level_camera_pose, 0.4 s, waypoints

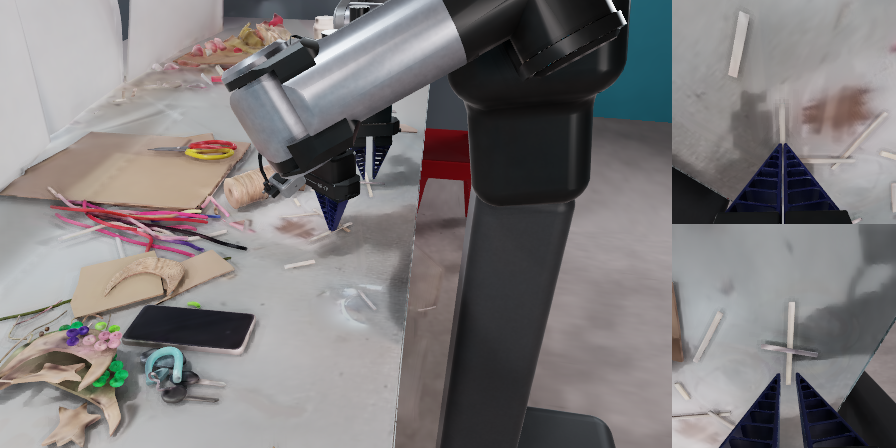R 66 485 1038, 0 100 0, 99 0 13, 19. L -6 499 858, 0 100 0, -65 0 76, 4. Camera 520, 0 50 87, 100 0 0
R516621509500600500599500513019 L499625464500600500435500576004

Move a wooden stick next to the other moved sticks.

R517622511500600500600500507019 L498626464500600500435500576019
